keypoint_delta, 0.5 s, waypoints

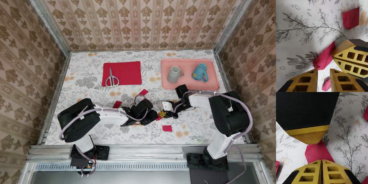R 119 835 321, -75 64 -14, -18 0 98, 0. L 77 822 299, 63 75 22, 70 -66 26, 14. Camera 851, -2 87 50, 100 2 0

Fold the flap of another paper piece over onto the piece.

R500499500504505499504506499 L499501500501500502494505499
